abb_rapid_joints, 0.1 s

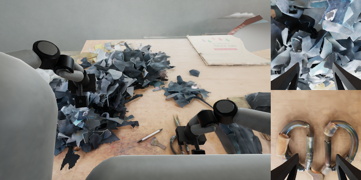R joints -15 69 -48 -128 -66 -40 -64, 310 -168 35, -1 -1 -100, 0 100 -1, 55. L joints -44 72 -46 -113 -55 -43 -55, 476 270 192, 26 7 -96, -18 98 3, 52. Torso joints 610. Base. Camera 64 58 628, 70 -1 -72, -1 -100 0
T_ROB_R: MoveAbsJ [-14.9,68.6,-48.0,-127.8,-66.2,-39.6,-64.3], vmax, fine, tool0;
T_ROB_R: g_MoveTo 55.2;
T_ROB_L: MoveAbsJ [-43.6,72.4,-46.4,-112.8,-54.9,-43.3,-55.2], vmax, fine, tool0;
T_ROB_L: g_MoveTo 51.7;
Set_torso [610.1];
Set_base [0.0,0.0,0.0];

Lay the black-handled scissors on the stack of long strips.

T_ROB_R: MoveAbsJ [-14.0,68.0,-47.9,-126.7,-67.3,-39.5,-63.6], vmax, fine, tool0;
T_ROB_R: g_MoveTo 55.6;
T_ROB_L: g_MoveTo 53.4;
